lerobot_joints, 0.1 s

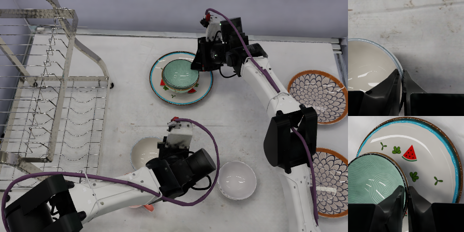R joints 18 148 135 -33 -26 7, 574 -35 85, 46 62 -64, 49 -78 -40, 7. L joints -60 101 61 -24 -46 -46, 274 38 76, 78 9 -62, 1 -99 -13, 6. Camera -9 25 908, 43 0 -90, 3 -100 1
{"right_j1.pos": 18.4, "right_j2.pos": 148.3, "right_j3.pos": 135.2, "right_j4.pos": -33.1, "right_j5.pos": -26.3, "right_j6.pos": 7.1, "right_grip.pos": 7, "left_j1.pos": -60.4, "left_j2.pos": 100.7, "left_j3.pos": 61.4, "left_j4.pos": -24.2, "left_j5.pos": -46.1, "left_j6.pos": -45.7, "left_grip.pos": 7}

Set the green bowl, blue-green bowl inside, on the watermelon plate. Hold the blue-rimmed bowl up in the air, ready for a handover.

{"right_j1.pos": 18.4, "right_j2.pos": 147.8, "right_j3.pos": 132.2, "right_j4.pos": -25.9, "right_j5.pos": -22.4, "right_j6.pos": 7.3, "right_grip.pos": 0, "left_j1.pos": -60.4, "left_j2.pos": 100.7, "left_j3.pos": 61.4, "left_j4.pos": -24.2, "left_j5.pos": -46.1, "left_j6.pos": -45.7, "left_grip.pos": 0}
